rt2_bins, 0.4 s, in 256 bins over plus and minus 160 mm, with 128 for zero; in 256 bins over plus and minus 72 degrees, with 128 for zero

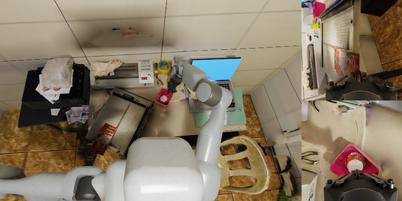R 587 -152 109, -5 20 -98, -96 -28 -1, 0. L 173 346 51, 79 -28 -54, -51 17 -84, 9. Camera 41 -11 1234, 40 -1 -92, -1 -100 1

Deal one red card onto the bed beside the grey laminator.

0 128 128 128 128 128 128 255 129 128 147 129 127 128 255
